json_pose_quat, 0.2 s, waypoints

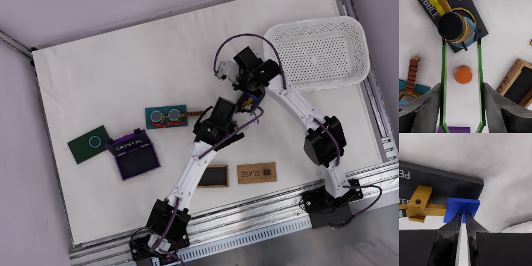R 420 -138 53, 10 13 -99, 82 -58 0, 0. L 306 16 108, 5 -35 -94, -99 -17 1, 50. Camera 219 108 1322, 8 -2 -100, -26 -97 0
{"right": {"position": [0.420, -0.138, 0.053], "rotation": [0.037, -0.885, -0.458, -0.075], "gripper": 0.000}, "left": {"position": [0.306, 0.016, 0.108], "rotation": [0.118, 0.753, -0.633, 0.135], "gripper": 0.050}}

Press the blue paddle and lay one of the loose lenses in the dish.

{"right": {"rotation": [0.038, -0.885, -0.458, -0.075]}, "left": {"position": [0.310, 0.013, 0.107], "rotation": [0.107, 0.756, -0.630, 0.141], "gripper": 0.039}}
